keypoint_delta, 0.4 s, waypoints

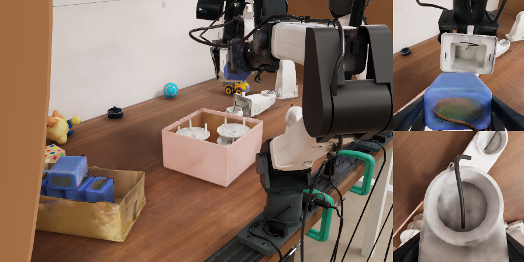R 86 294 1056, -9 100 -2, 98 10 15, 62. L 103 219 900, -20 38 90, 98 7 19, 57. Camera 480, 0 40 92, 100 1 0

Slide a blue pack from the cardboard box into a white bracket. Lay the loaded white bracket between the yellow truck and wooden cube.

R496512490544504502464495490 L505493503465487495547491514
